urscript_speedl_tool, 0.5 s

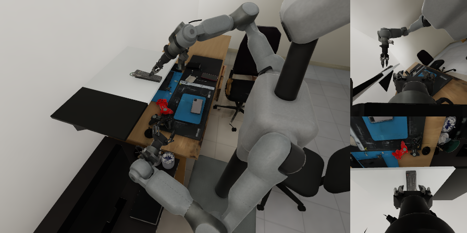R -134 564 827, -61 76 21, -32 0 -95, 70. L -35 707 548, 42 -1 91, 70 65 -31, 89. Camera 963, 0 76 65, 100 0 0

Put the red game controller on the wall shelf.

speedl(in_tool([0.050, 0.014, -0.057, 0.07, -0.05, -0.17]), a=5) # right
rq_move(52) # right
speedl(in_tool([0.000, 0.000, 0.000, 0.00, 0.00, 0.00]), a=5) # left
rq_move(0) # left
